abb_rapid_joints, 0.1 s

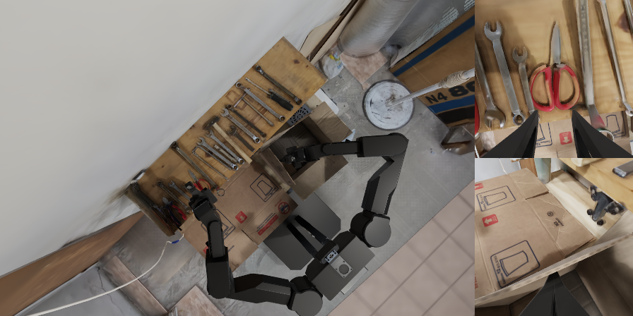R joints -98 58 107 -107 -89 11 23, 459 -149 236, 41 71 -57, 86 -51 -1, 0. L joints 99 -31 -79 70 82 30 -89, 609 208 356, 35 -5 -94, -15 -99 -1, 35. Camera 582 17 1472, 2 -3 -100, -70 -71 0
T_ROB_R: MoveAbsJ [-97.8,58.2,107.3,-106.9,-89.2,11.2,23.1], vmax, fine, tool0;
T_ROB_R: g_MoveTo 0.0;
T_ROB_L: MoveAbsJ [99.2,-31.1,-79.3,70.4,81.8,30.1,-89.3], vmax, fine, tool0;
T_ROB_L: g_MoveTo 35.3;

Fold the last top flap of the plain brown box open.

T_ROB_R: MoveAbsJ [-100.3,50.2,107.0,-108.4,-92.6,3.2,29.6], vmax, fine, tool0;
T_ROB_L: MoveAbsJ [102.4,-31.3,-85.6,69.4,87.9,30.3,-86.2], vmax, fine, tool0;
T_ROB_L: g_MoveTo 36.0;
